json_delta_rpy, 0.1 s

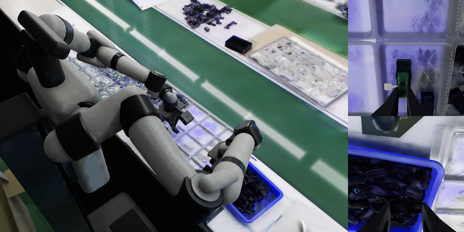R 325 -305 100, 1 0 -100, -11 99 0, 31. L 367 4 41, 0 -13 -99, -100 -3 0, 9. Camera -160 -621 981, 44 51 -74, 76 -65 0

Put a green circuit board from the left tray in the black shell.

{"right": {"grip": 0.25}, "left": {"position": {"x": 0.8, "y": -0.7, "z": -1.4}, "grip": 0.03}}
